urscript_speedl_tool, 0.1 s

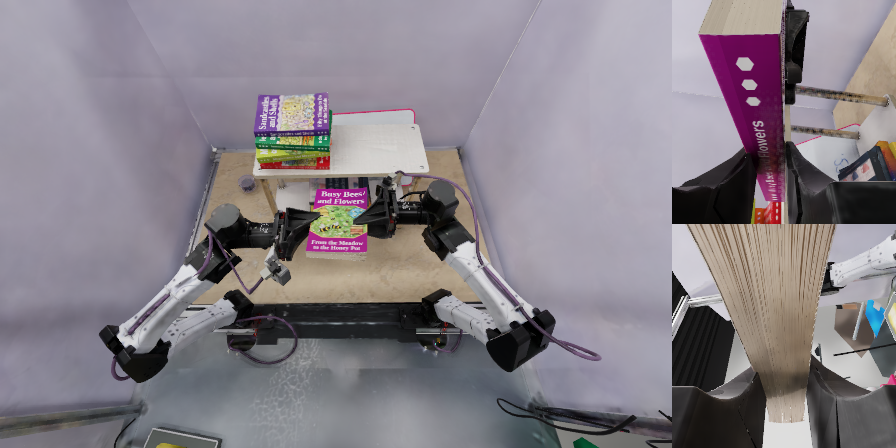R 47 558 314, -100 0 2, 0 98 -18, 25. L -52 561 323, 100 0 4, 0 98 -18, 21. Camera 952, -1 87 49, 100 1 0

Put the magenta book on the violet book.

speedl(in_tool([0.000, 0.000, 0.000, 0.00, 0.00, 0.00]), a=5) # right
rq_move(178) # right
speedl(in_tool([0.000, 0.000, 0.000, 0.00, 0.00, 0.00]), a=5) # left
rq_move(255) # left
